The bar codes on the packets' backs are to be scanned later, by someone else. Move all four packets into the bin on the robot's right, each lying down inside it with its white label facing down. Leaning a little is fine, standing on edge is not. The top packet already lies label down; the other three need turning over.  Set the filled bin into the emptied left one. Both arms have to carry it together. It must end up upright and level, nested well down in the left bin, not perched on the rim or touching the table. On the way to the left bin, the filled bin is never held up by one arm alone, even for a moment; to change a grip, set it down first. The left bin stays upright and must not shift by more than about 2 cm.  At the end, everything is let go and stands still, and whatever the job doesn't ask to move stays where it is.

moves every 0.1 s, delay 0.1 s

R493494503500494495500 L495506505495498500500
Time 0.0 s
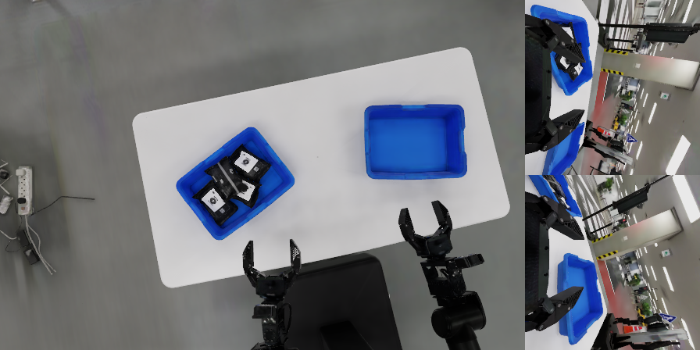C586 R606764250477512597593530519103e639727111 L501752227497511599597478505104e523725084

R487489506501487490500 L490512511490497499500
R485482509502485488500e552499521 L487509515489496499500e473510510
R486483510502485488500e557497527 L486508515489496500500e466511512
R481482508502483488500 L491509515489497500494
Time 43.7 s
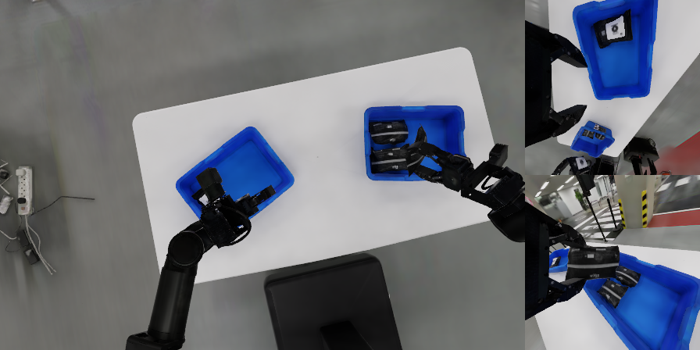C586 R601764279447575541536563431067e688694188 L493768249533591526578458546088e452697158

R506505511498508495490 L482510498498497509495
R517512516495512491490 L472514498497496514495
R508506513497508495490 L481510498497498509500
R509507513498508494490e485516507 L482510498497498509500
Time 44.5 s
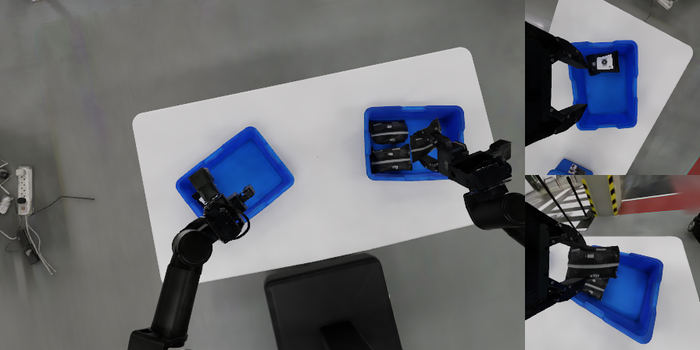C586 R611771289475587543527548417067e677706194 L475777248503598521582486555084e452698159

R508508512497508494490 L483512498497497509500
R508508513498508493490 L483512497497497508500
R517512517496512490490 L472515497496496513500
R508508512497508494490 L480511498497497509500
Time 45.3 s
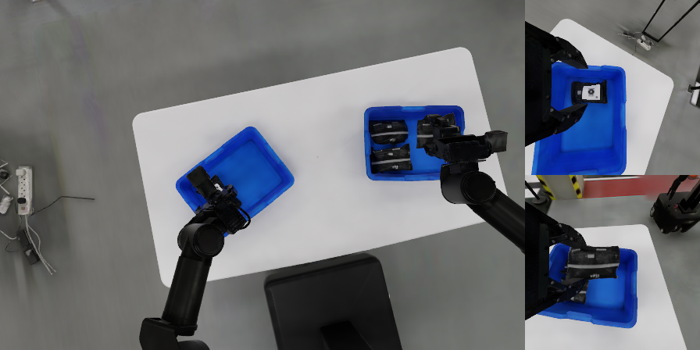C586 R621779299506593535511534407066e660710207 L457787247471595513577515562084e457702163

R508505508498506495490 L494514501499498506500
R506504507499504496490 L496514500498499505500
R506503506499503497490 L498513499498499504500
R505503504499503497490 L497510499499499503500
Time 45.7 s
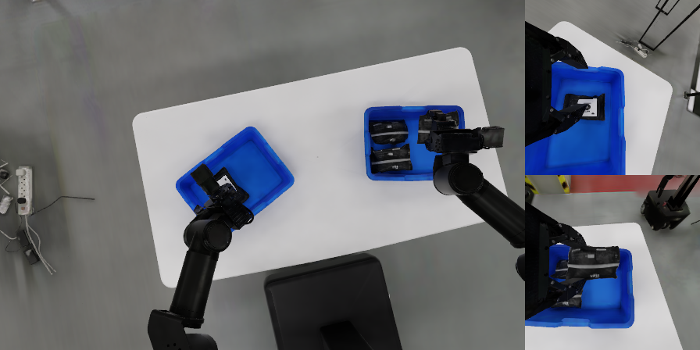C586 R624782302515594532506531405066e654710211 L454792248463592510574523564084e460705166

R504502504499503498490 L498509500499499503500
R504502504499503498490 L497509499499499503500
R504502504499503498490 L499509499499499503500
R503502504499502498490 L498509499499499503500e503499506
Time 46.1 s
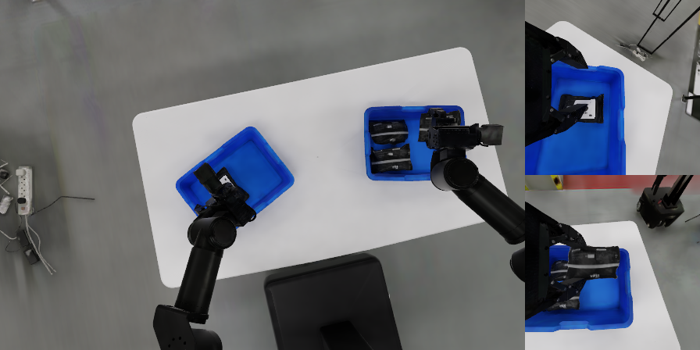C586 R625782303518594530503530405066e651710212 L453794249460591509572525564084e461706168

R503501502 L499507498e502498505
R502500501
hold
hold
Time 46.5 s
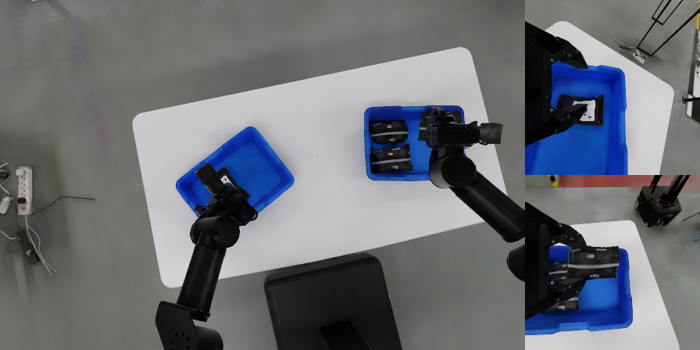C586 R626783304520594529502529404066e649710213 L453796248458590508571527565084e462706169

hold
R504515500 L507502508504501497500
R507530500 L514505515509502494500
R507535496499501500490 L515505514510502494500
R507534497 L516508514511502493500
R507535498 L519509518513503492500
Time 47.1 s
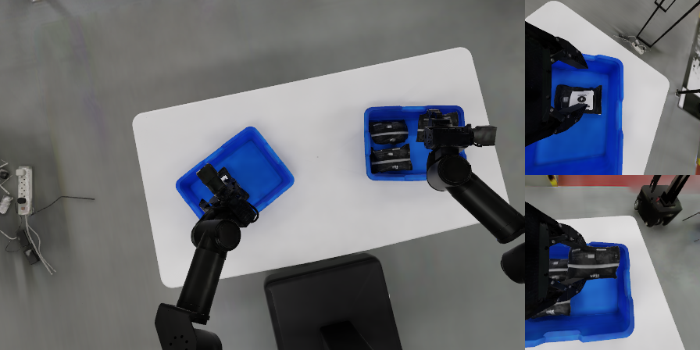C586 R628794305520593530503530405066e646713212 L459798256466591523575511565084e461707167

R506526497 L513508511508502494500
R505520497 L505518506503501497504
R504519500 L500528508503500498500
R504520499 L499532505
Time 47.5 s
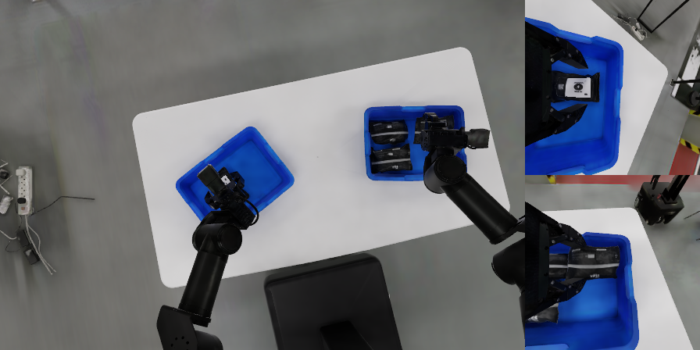C586 R630802304520593530502530405066e643715211 L462802261472591532577500564085e462709166

R505519498 L497529501
R502511499500501500514 L497516500499500500461
R501504498500501500511 L499506499499500500461
R500501499500501500508 L500500500500500500467
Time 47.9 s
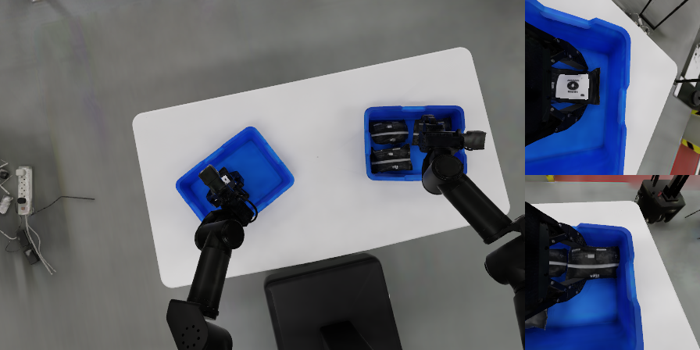C586 R631808304521593529502529404071e640716211 L461811261473591532577500564074e467712168

L500500500500500500483
L500501499500500500484
L501501499500500500484
hold
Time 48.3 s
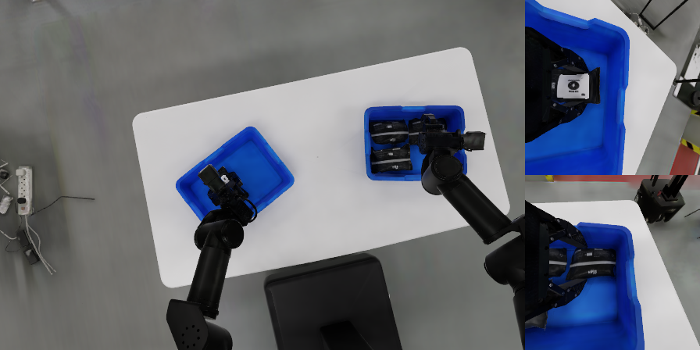C586 R631808304521593529501529404076e641716211 L461811262473591533576500564065e466711168

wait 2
R496482493500500500511 L503484496
R492463486500499500510 L506467493
R488452488504494504509 L507455494501501498490
R488451489506489508505e549498478 L508453494502502496490
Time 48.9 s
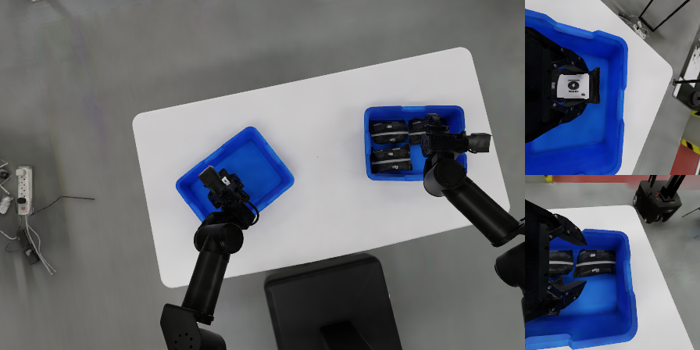C586 R630798301520593530502530405084e647715209 L463803259473591532577500564065e462709165

R487464487506488509500e543501473 L509457495504502493490e482490478
R483479485506488510500 L512462496505503490490e484491478
R485491485504491508500 L510475496503502491490
R485493484505490508500 L517483499504502489490
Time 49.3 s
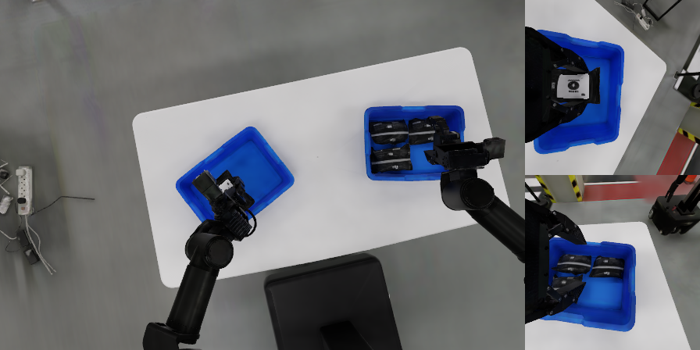C586 R624785296502591540513540409087e665714199 L467786257485592537578488561065e455704156

R478492482507487510500 L530488501505504486490
R477493477507486511500 L534490501505505485490
R477492477507486511500 L535490502505504484490
R478492477507485511505 L535491501505504484490
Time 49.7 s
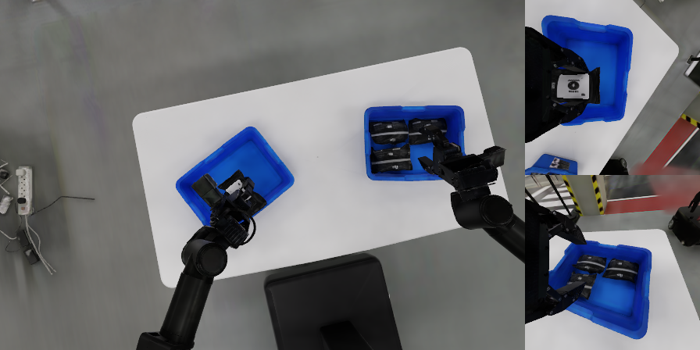C586 R614781289479585549522553418087e675713190 L481782258508590544576466555065e453703153

R478493477507485511505 L535491501505504484490
R479493477507486511505e518493478 L535491501505504484490
R478493477507486511500e515494480 L535491502506504484490
R479493477507486511500 L535492501506504484490e505510495
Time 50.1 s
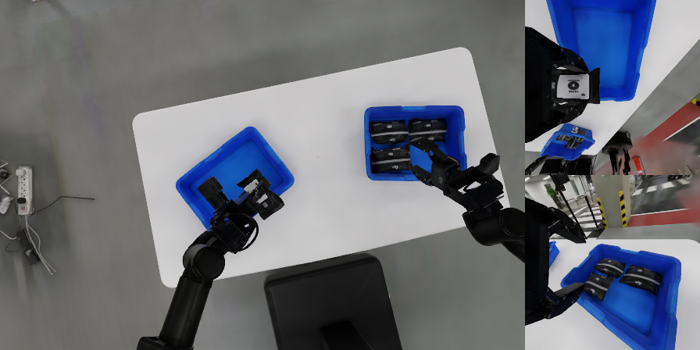C586 R603777281455573551528566431093e682709182 L496778258531581550569445547065e453704150

R479494477507486510500 L535492500505504484490e506512496
R480494478507486510500 L535492501505504483490
R479494478507486511500 L534492502505504484490
R480494480507487511505 L534492502505504484490
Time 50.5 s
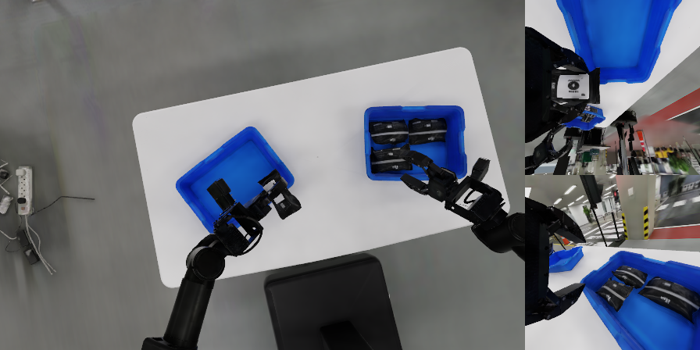C586 R594773273436560548530577444093e685707179 L509775259550569553558428538065e455708150

R480495479507487510505 L535491502505504484490
R479496478506486510505 L534492502505504484490
R478495478506486510500 L535492502505504484490
R478493481507486511500 L535494501505504484490
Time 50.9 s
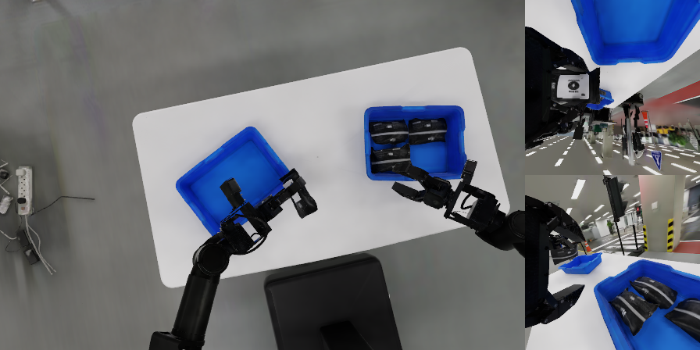C586 R585770265419544539527587458098e685708179 L524770259568550554542414529065e458712151

R477492480508486511500 L536493501505504484490
R478493481508486511500 L535494501504504484490
R477492481507486511500 L535493502504504484490e523518513
R479493484506488510500 L532493503504504486490e524517514
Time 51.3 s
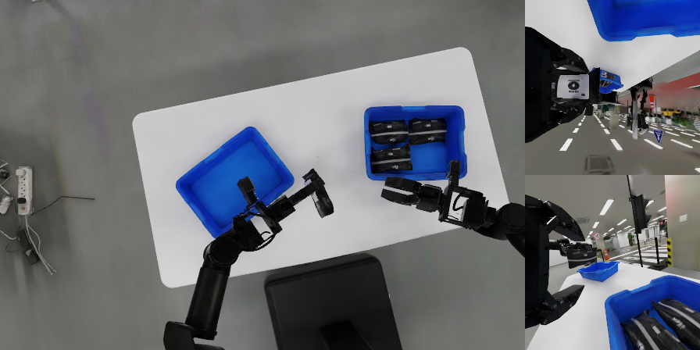C586 R576766256407525525519595474098e680713182 L539767259581529552522404520065e465718155

R482493486506489508500 L526493504504503487490
R486495488505491506500 L520495503503502490490
R492496495502495504500e490507504 L511497503502501495490
R493498495501496503505e491507503 L510496502502501496490
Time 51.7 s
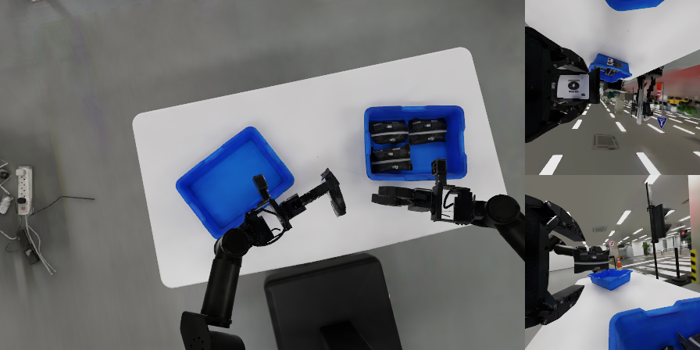C586 R569763251402513512511598484098e673717186 L550765260586512549506401514065e473723160

R493497495502496504505 L510496502502501495490
R493496494503496504505 L511497502502501495490
R494498495502497503500 L508498502501501496490
R494499495501497502500 L507497502501501496490
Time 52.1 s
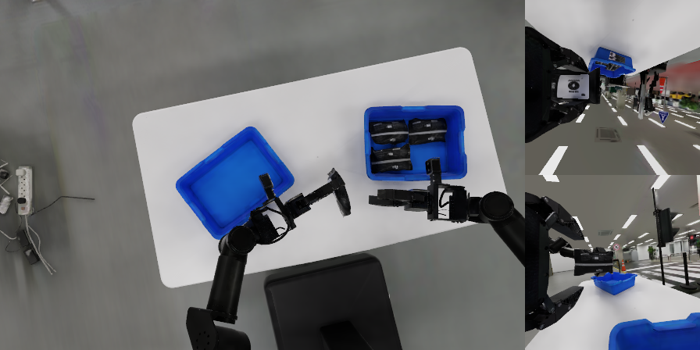C586 R567762249401508508507599487103e670719188 L553764260587506548500401512066e475724162

R494499495501496502500 L507497502501501497490
R495498495502496502500 L507497502501501497490
R495498495502497502500 L507497502502501497490
R497499496 L505498502
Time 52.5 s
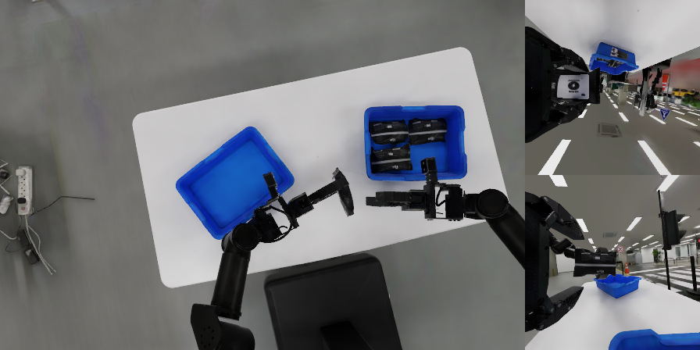C586 R565761247400504504504599491103e668719189 L556763260588500547495401510066e478725164

R498500497 L502499502
L499499502
L499499502
L500498501
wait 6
R488501500500502500500
R475503500500504500500
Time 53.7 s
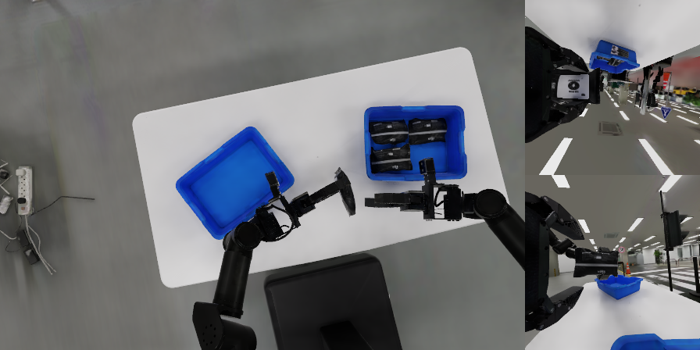C586 R564761247400504504504599491103e668720189 L557762260589500546495401510066e479725165

R472502498
R477501499
R480500502
R479500502
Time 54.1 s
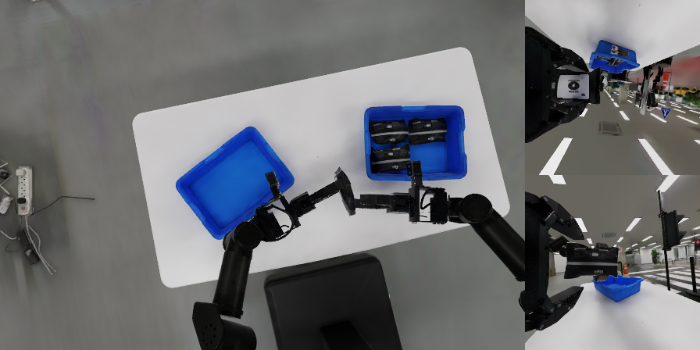C586 R553762246400504506504599490103e664724188 L557762260589500546495401510066e479725165

R488500502500500500460
R496500502500500500460
R501501502500501500460
R501501501500500500465
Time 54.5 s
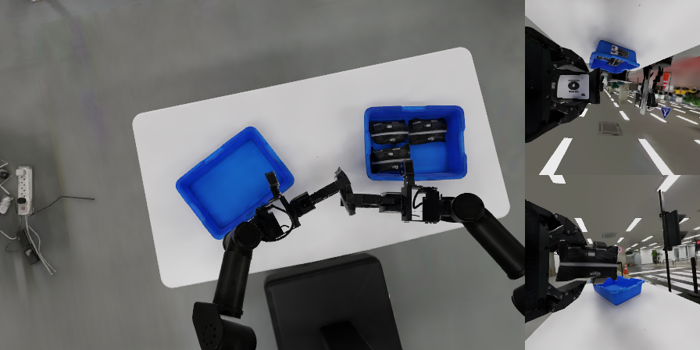C586 R550762247400504506503600491069e661725189 L556763260588500547495401510066e478725165

R501502500500500499480
R500502500500500499484 L502499500
R500502500500500500484 L502499500
R500502499500500500484 L502499499
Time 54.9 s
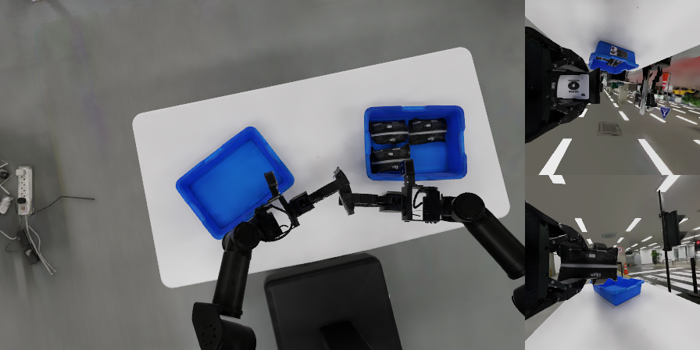C586 R550762247400504506503600491065e661725189 L556763261588500547495401510066e478725165

L501499499500500499523
L501499499500500499523
L501499499500500499519
L499502500499500500508
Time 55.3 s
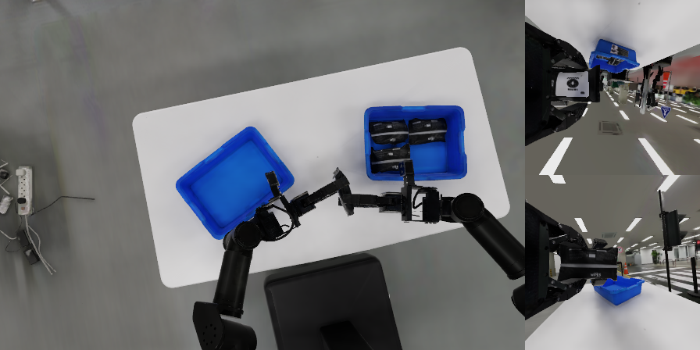C586 R550762247400504506504599491065e661725189 L557762260589499546494401509087e479725165

L498503500
L498503500
L498503501
L498502501
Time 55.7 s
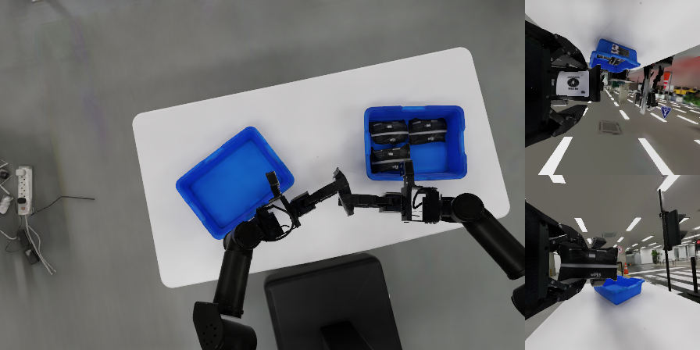C586 R550762247400504506504599491065e661725189 L557762260589499546494401510088e478725165

R508499501 L493502497
R516499500 L488500494
R522501502498502497490 L485500492
R521502504496504495490 L486500492500500501500
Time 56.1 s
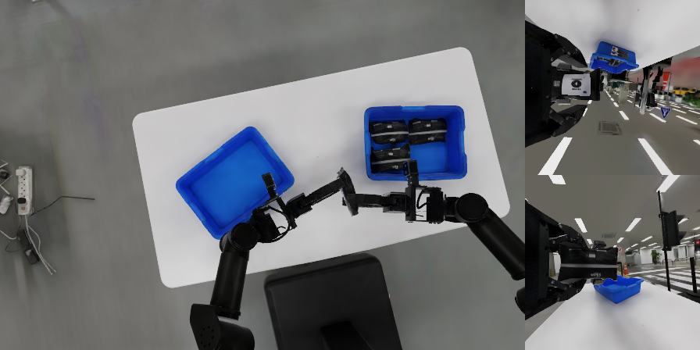C586 R555763247400506507505599489065e665723188 L553762259588500547494401510088e476724164

R521503507494508492490 L489501493501500503500
R522505509492510489490 L491501495501500504500
R522505508492510488490 L495501497501500505500
R522505509492511488490 L497501499501499507500
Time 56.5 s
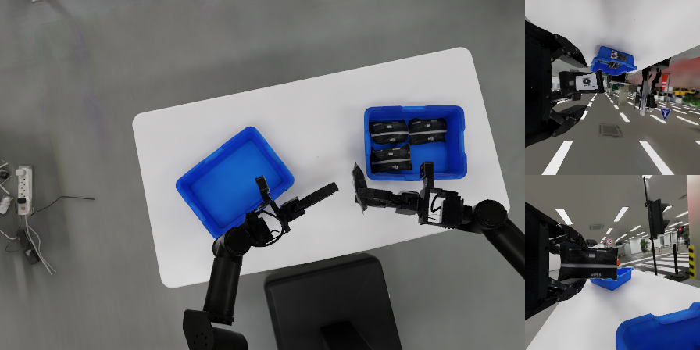C586 R564766251404522519518596477065e673720182 L549763257588504547500400509088e473723160

R521504509491511488490e517492482 L501501500501499509500
R521505508491511488490e515492484 L503501500501499510500
R521503510492511489490 L504501501502500510500
R521504509492510488490 L503501501502500510500
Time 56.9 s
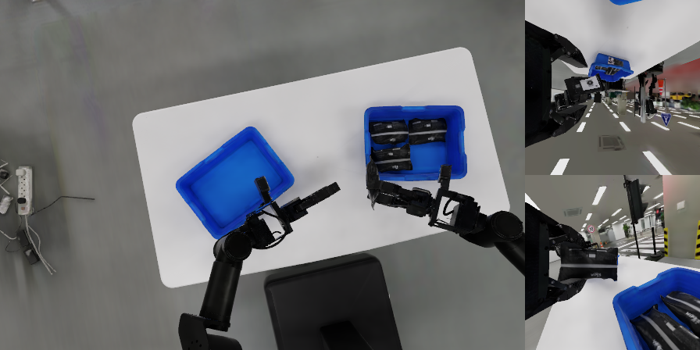C586 R572769255413540529528588463065e679716177 L550764257586515548512401508088e470722158

R520503509492510488490 L503501501502499510495
R520503510492511488490 L504500501502499510495
R520503510491511489490 L504502500501500510494
R520503510491511489490 L503501501501500510500
